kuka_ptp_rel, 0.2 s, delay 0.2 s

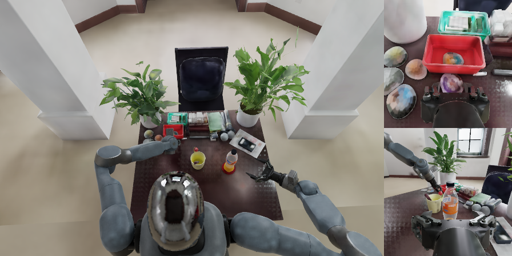R joints 35 -18 -101 98 65 25 -47, 357 -367 202, 61 72 -34, 76 -65 0, 102. L joints -17 -67 81 -75 -130 9 -49, 635 79 10, 50 0 -86, 1 -100 0, 61. Camera -92 -40 1299, 55 -1 -84, -5 -100 -2

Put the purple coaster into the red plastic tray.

R: GRIP(103.2)
L: PTP_REL {A1 -0.64, A2 1.62, A3 -0.09, A4 -3.79, A5 -0.23, A6 -1.12, A7 -1.77}
L: GRIP(45.8)
